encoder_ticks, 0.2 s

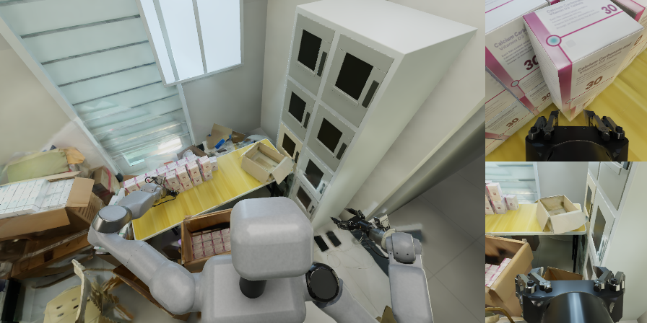R joints -132 51 110 122 49 -33 -53, 300 -445 264, 74 32 -60, 40 -92 0, 88. L joints -37 -37 110 -69 -104 18 10, 638 416 23, 51 -16 -85, -30 -95 -1, 41. Camera -119 21 1212, 63 -3 -77, -8 -100 -2
541,2628,3295,3437,2609,1667,1449,88,1623,1623,3305,1259,862,2254,2160,41

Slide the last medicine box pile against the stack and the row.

541,2628,3295,3437,2609,1667,1449,88,1627,1607,3295,1249,843,2259,2132,40
